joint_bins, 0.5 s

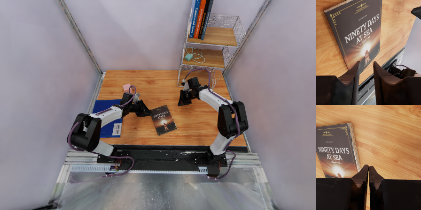R joints 16 103 72 -34 -23 15, 357 -129 83, 29 48 -83, 19 -88 -44, 0. L joints -19 88 42 -4 34 -48, 281 85 85, 32 -71 -62, 14 -62 77, 16. Camera -114 11 864, 51 2 -86, 2 -100 -1

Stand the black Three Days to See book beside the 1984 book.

128 138 130 123 121 125 0 129 126 126 128 127 130 47
